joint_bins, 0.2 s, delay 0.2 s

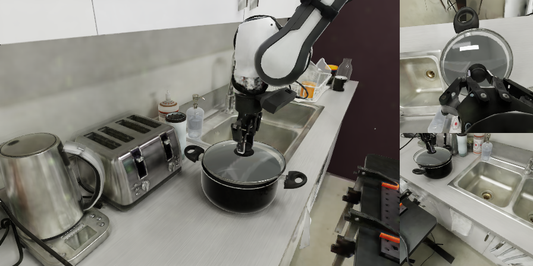R joints -6 17 7 -135 -4 150 11, 503 17 169, -5 1 -100, 11 99 0, 46. Camera 275 620 537, 48 -75 -46, -84 -55 2

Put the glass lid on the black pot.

128 129 128 129 128 128 128 16
